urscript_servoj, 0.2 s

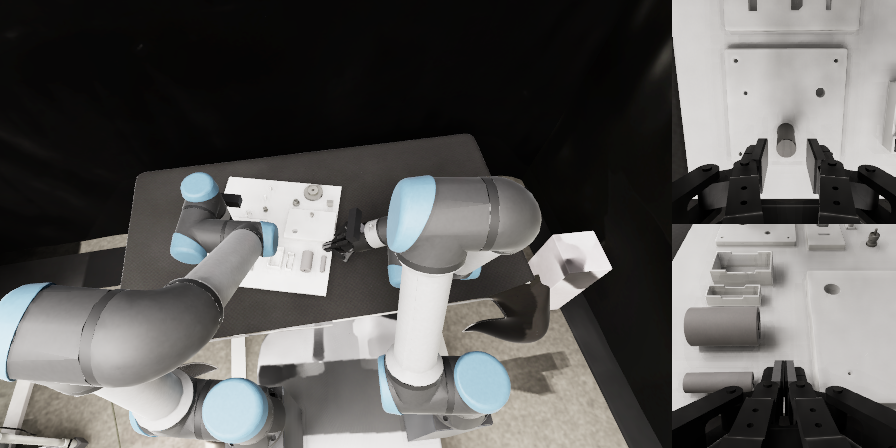R joints -186 -64 140 -174 -39 -80, 437 29 34, 17 77 -62, 98 -22 0, 1. L joints -190 -85 128 -132 -90 3, 441 305 83, 0 0 -100, -23 -97 0, 28. Camera -118 43 1085, 51 -3 -86, -10 -99 -2
servoj([-3.2548, -1.1163, 2.4408, -3.0342, -0.6736, -1.3984]) # right
rq_move(251) # right
servoj([-3.3187, -1.4894, 2.2289, -2.3121, -1.5775, 0.0518]) # left
rq_move(170) # left

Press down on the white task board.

servoj([-3.2565, -1.1017, 2.4412, -3.0518, -0.6738, -1.3983]) # right
rq_move(255) # right
